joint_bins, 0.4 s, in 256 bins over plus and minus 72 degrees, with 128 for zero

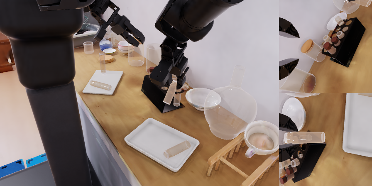R joints 75 -131 -48 -119 61 -17 33, 401 -127 158, 33 28 -90, -47 88 10, 28. L joints 89 103 56 -138 -60 16 -36, 415 164 234, 66 -34 -67, -7 86 -50, 49. Camera -85 -708 580, 42 74 -53, 87 -49 0

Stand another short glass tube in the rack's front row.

149 130 129 122 184 170 132 40 136 92 119 109 169 161 162 136
